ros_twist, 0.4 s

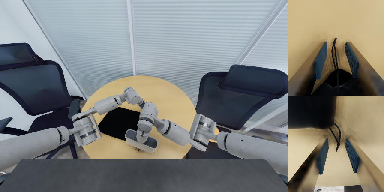R 239 33 18, 3 12 -99, -31 -94 -12, 29. L 516 -58 21, 15 -47 -87, -87 -48 10, 30. Base. Camera 60 0 653, 72 0 -70, 0 -100 0

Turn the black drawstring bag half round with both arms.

right_twist: {linear: {x: 0.003, y: 0.002, z: -0.002}, angular: {x: 0.01, y: 0.00, z: -0.01}}
right_gripper: {position: 0.028}
left_twist: {linear: {x: 0.005, y: 0.004, z: -0.010}, angular: {x: 0.01, y: 0.00, z: 0.00}}
left_gripper: {position: 0.028}
cmd_vel: {linear: {x: 0.000, y: 0.000}, angular: {z: 0.000}}
